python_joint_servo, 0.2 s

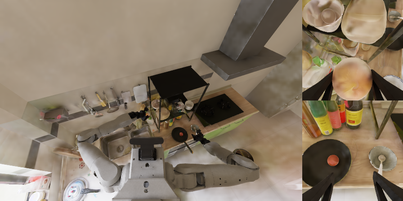R joints -25 -86 78 93 -75 17 5, 459 -527 209, 77 27 -58, 33 -94 1, 62. L joints 69 51 -85 -108 76 37 -4, 601 28 434, 43 -59 -69, -82 -58 -1, 57. Camera -57 -39 1540, 62 1 -79, -1 -100 -3
right.servo_j([-0.443, -1.497, 1.359, 1.622, -1.307, 0.293, 0.085])
right.gripper.move(0.062)
left.servo_j([1.201, 0.892, -1.483, -1.893, 1.320, 0.640, -0.075])
left.gripper.move(0.057)

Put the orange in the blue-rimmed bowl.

left.servo_j([1.098, 0.933, -1.523, -1.999, 1.314, 0.572, -0.207])
left.gripper.move(0.053)
